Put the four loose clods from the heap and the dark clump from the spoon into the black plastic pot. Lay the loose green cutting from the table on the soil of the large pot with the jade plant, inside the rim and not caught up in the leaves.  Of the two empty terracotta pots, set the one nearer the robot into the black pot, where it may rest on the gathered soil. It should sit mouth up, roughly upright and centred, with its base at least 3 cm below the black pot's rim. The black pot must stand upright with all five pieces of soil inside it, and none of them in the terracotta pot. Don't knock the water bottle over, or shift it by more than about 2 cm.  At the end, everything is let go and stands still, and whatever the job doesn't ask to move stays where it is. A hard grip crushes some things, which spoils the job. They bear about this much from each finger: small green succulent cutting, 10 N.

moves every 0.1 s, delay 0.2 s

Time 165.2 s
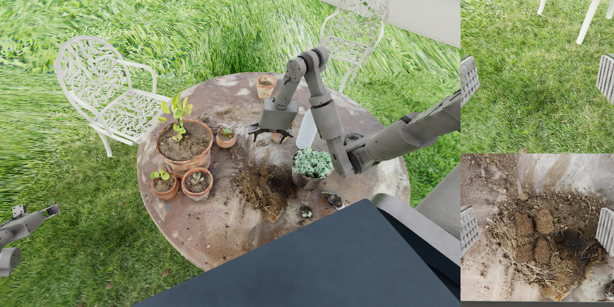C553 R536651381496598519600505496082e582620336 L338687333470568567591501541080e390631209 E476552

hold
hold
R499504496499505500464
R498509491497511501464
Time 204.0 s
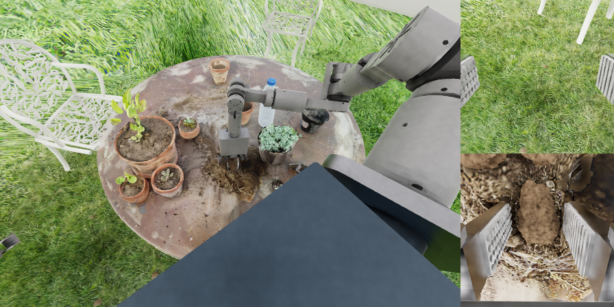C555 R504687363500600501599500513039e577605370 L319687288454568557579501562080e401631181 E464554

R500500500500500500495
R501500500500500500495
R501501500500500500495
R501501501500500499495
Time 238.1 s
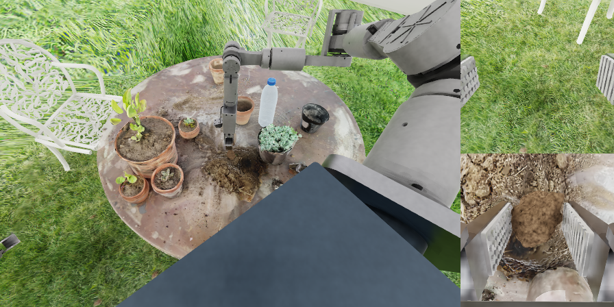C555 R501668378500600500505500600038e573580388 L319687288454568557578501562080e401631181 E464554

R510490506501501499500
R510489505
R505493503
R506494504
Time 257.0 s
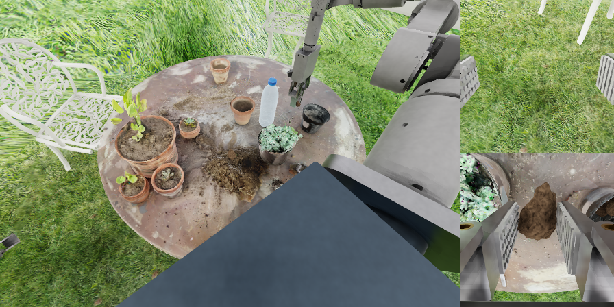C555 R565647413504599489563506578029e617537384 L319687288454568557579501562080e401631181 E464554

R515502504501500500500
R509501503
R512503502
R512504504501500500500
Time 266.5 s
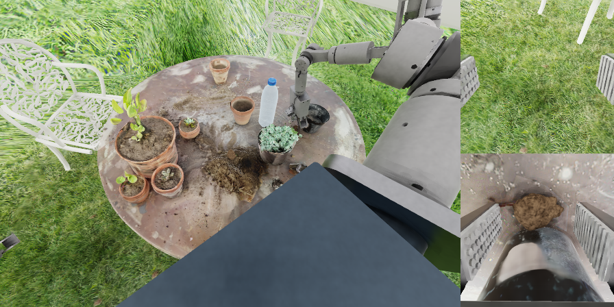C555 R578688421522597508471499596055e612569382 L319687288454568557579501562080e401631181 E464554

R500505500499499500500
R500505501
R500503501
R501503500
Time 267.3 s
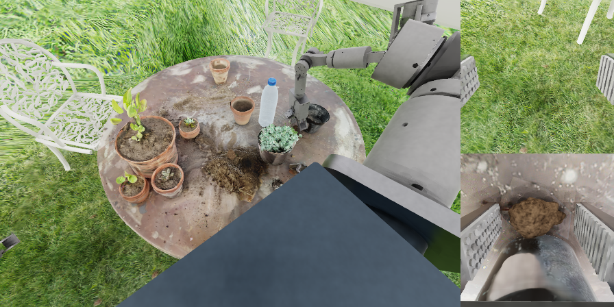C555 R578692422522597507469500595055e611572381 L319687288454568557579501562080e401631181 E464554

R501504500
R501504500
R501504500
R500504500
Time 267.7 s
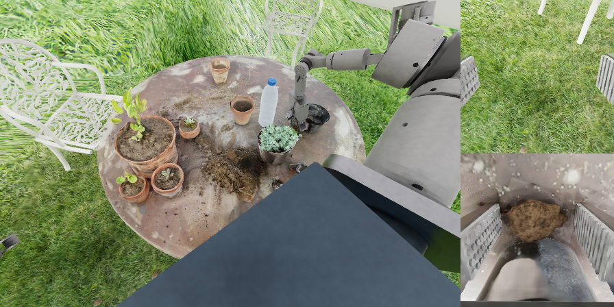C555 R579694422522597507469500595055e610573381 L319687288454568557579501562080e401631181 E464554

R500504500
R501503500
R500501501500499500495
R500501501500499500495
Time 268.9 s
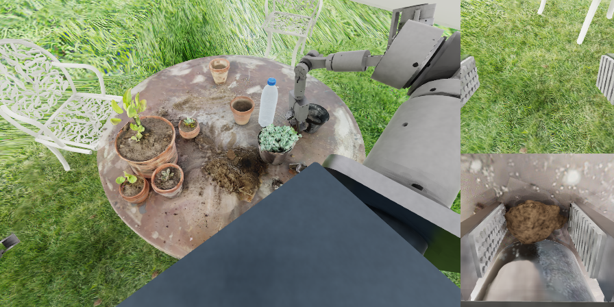C555 R578694422522597508468500595044e611574380 L319687288454568557579501562080e401631181 E464554

R500499499500500500495
R503499498500500499495
R501498499500500499495
R500500499500500500508
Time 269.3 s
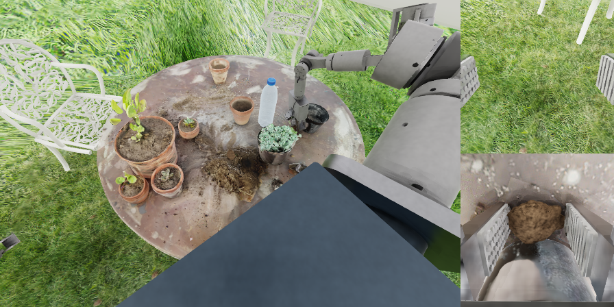C555 R578694422521597508468499595040e611574380 L319687288454568557579501562080e401631181 E464554

hold
hold
hold
R497500505499500501500
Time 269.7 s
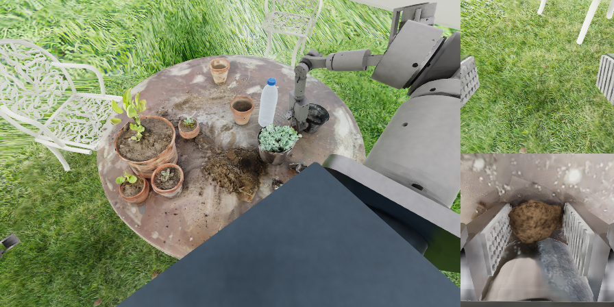C555 R578694422522597508468499595039e611573380 L319687288454568557579501562080e401631181 E464554

R494500510498500503500
R493500512499500503500
R494501512499500503500
R494501511499499503500
R500500500500500500500 B500500500
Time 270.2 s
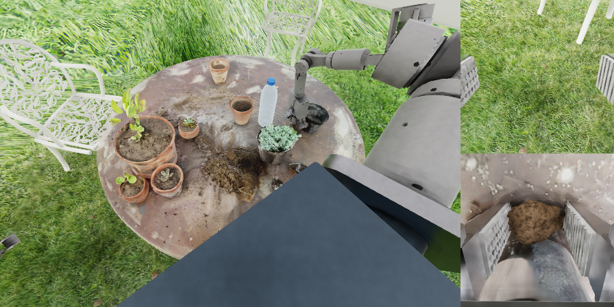C555 R578693424520598505469501595039e610574381 L319687288454568557579501562080e401631181 E464554

R500500500500500500500
R501500498
R502499497
hold
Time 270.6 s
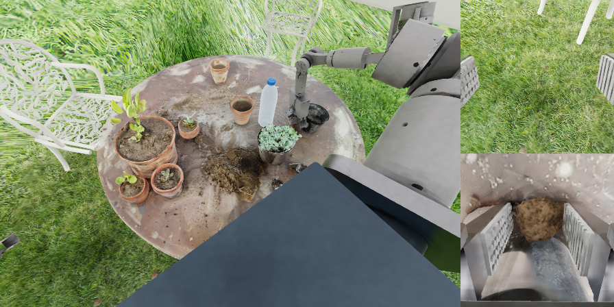C555 R579693424520598505467502594039e610573381 L319687288454568557579501562080e401631181 E464554

hold
hold
hold
R498494500500500500517
R496489499500500500517
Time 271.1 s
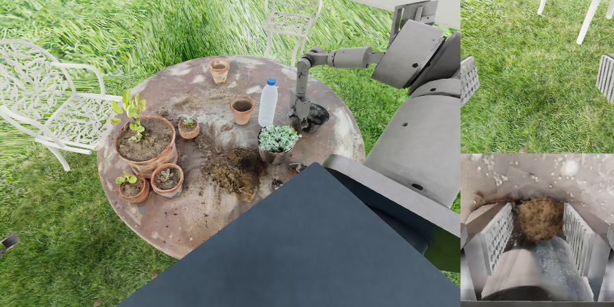C555 R579693423520598505467503594039e611572381 L319687288454568557579501562080e401631181 E464554

R496487499500500500514
R497487499
R497486500
R496486500
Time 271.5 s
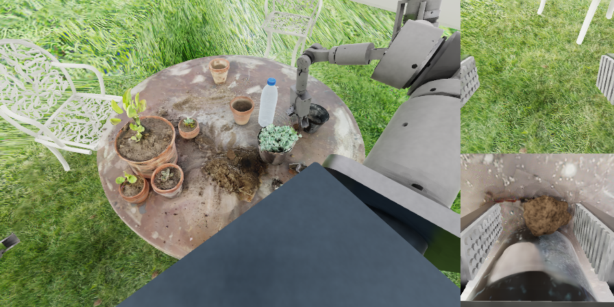C555 R578689422520598504467503594054e611569382 L319687288454568557579501562080e401631181 E464554

R496486499
R497491499
R499496501
hold
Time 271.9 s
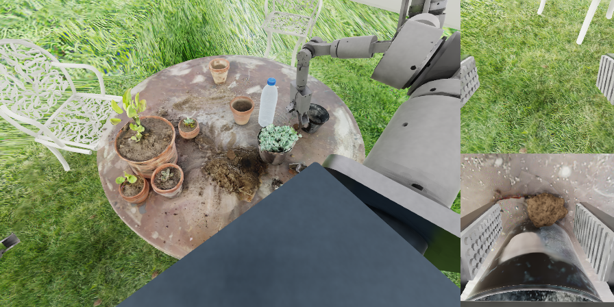C555 R577683422520598504467503594054e612566383 L319687288454568557579501562080e401631181 E464554

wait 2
R500506502501500499500
R501511504501500498500
R500513504501500498500
R501513505502500497500
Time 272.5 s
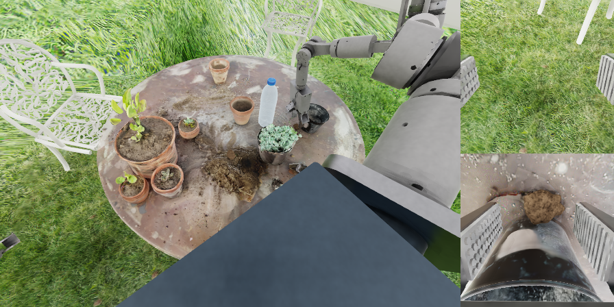C555 R577684423521598505467502594054e612566383 L319687288454568557579501562080e401631181 E464554

R501513505502500497500
R499509503
R500510501
R503512501
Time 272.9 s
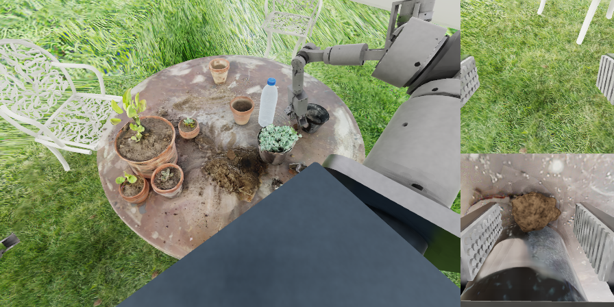C555 R578689424525596508467501594054e609572382 L319687288454568557579501562080e401631181 E464554

R504514501
R503514500
R501508500
hold
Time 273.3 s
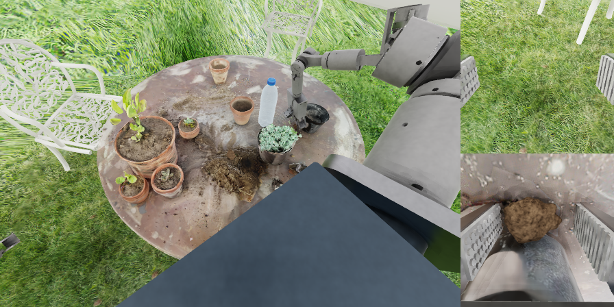C555 R579694425525596508468501595054e607575381 L319687288454568557579501562080e401631181 E464554

R500500500500500500500
hold
hold
hold
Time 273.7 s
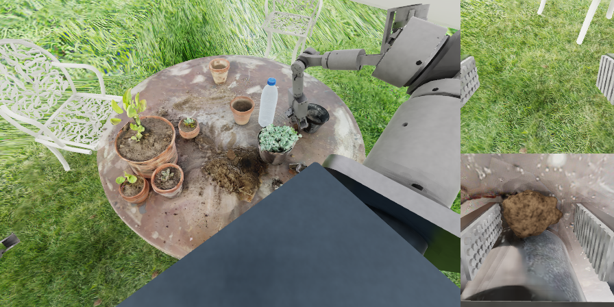C555 R580693426526596508468501595054e607575382 L319687288454568557579501562080e401631181 E464554

R496500506500500501500
R493501511500500503500
R491502512500499503500
R496501506
R495501507499500502500
R494501511499500503500
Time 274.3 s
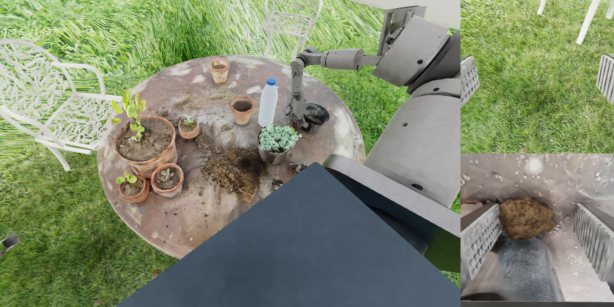C555 R578694429523597508467500595054e606576382 L319687288454568557579501562080e401631181 E464554

R492500513500500504500
R495500507
R496500507500500502500
R495500509500500503500
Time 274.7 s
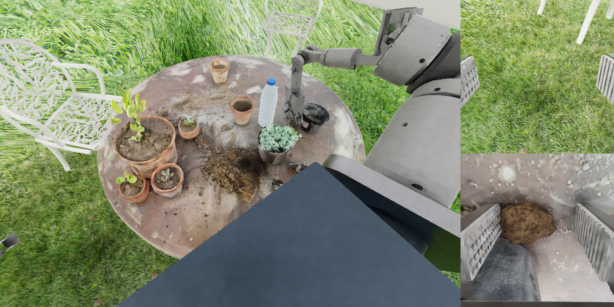C555 R575694433519598507467500595054e604577382 L319687288454568557579501562080e401631181 E464554

R494500510500500503500
R495501509499500503500
R494501508
R495500507500500502500
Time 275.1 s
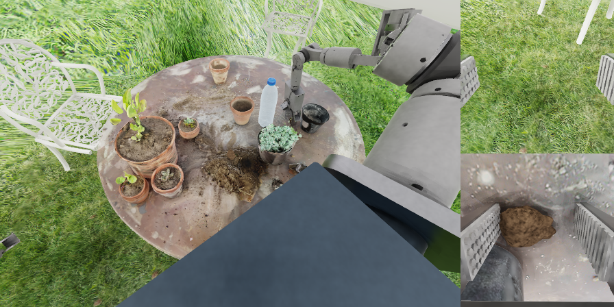C555 R573694436516599506467499594054e603577382 L319687288454568557579501562080e401631181 E464554

R495500507
R497500506500500502500
R496500505
R497500505500500501500
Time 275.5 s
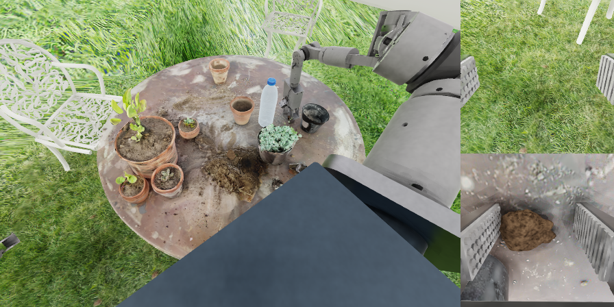C555 R571694439513599506467498594054e600579383 L319687288454568557579501562080e401631181 E464554

R497500504
R498500503500500502500
R498500503
R498500504
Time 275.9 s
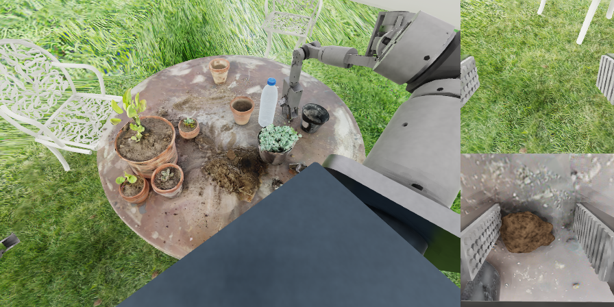C555 R570694441510599506467498594054e599579383 L319687288454568557579501562080e401631181 E464554

R498500504499500501500
R497500504
R498500504
R497500503500500501500
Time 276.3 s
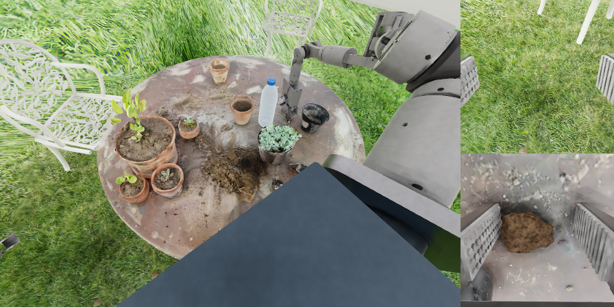C555 R569694443509599505468498595054e598580383 L319687288454568557579501562080e401631181 E464554

R498500503
R498500503500499501500
R497500504
R498501504500500502500
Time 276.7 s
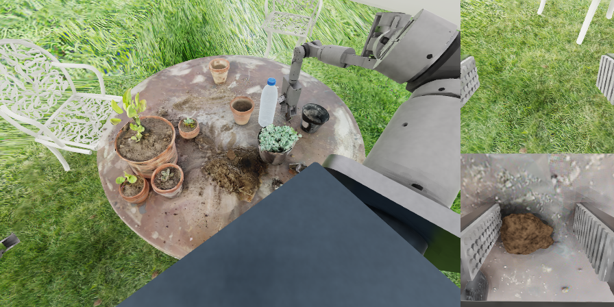C555 R568694444508600505468498595054e596580384 L319687288454568557579501562080e401631181 E464554

R498500502
hold
hold
hold
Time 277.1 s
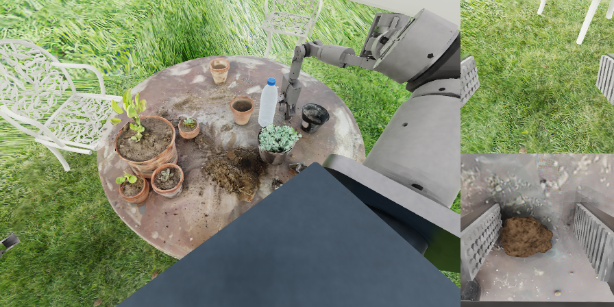C555 R567694445506600505467497594054e596580384 L319687288454568557579501562080e401631181 E464554

hold
R500494500500502500500
R499488500500504500500
R500486502500504500500
R500486502500503500500
R501489501501510500495
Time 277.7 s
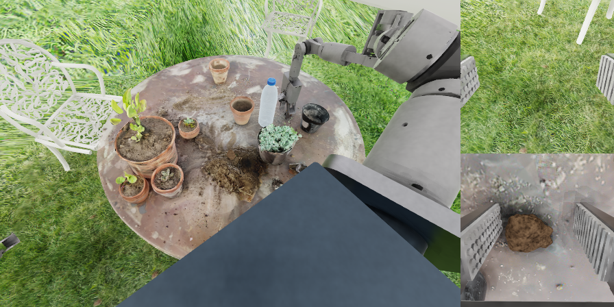C555 R567691445506600505471497596054e597578384 L319687288454568557579501562080e401631181 E464554

R502492500501516501495
R502494499500517501495
R503495500500518501500
R502496500500518502500
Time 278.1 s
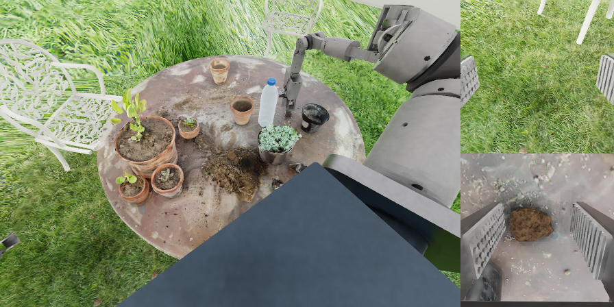C555 R567687445506600505488496599050e599576385 L319687288454568557579501562080e401631181 E464554

R502497500500518501500
R502497499500518501500
R502497499501518501500
R502498499501518501500
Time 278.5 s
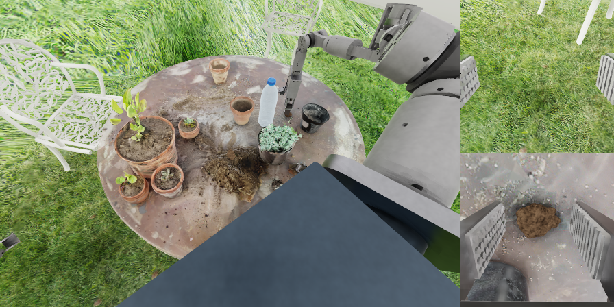C555 R568686445505600503516496599049e600576384 L319687288454568557579501562080e401631181 E464554

R502498499500518501500
R503498499500518501500
R502498500500518501500
R503498500500518501500
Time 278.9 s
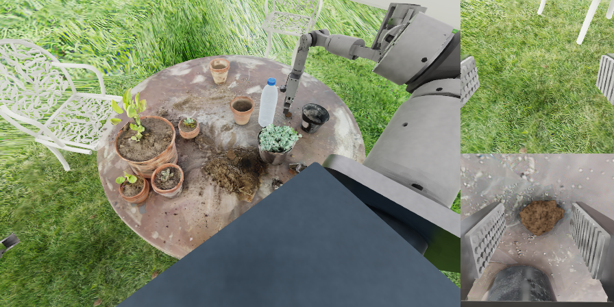C555 R569685445504600503546496589049e601576384 L319687288454568557579501562080e401631181 E464554

R501497499500518501500
R502498499500518501500
R502498499500518501500e502506497
R503498499499518501500e502506497
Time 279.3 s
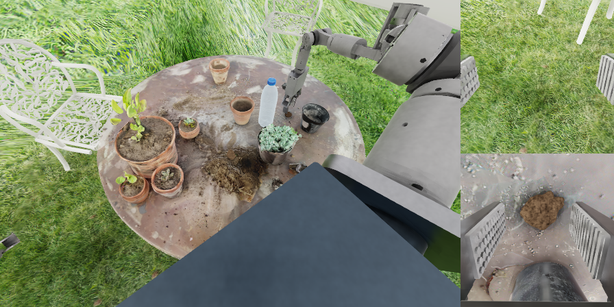C555 R570684444503600502569497573049e602576384 L319687288454568557579501562080e401631181 E464554

R502498499499518501500
R502498499500518501500
R502498499500517501500
R503498499500517500500
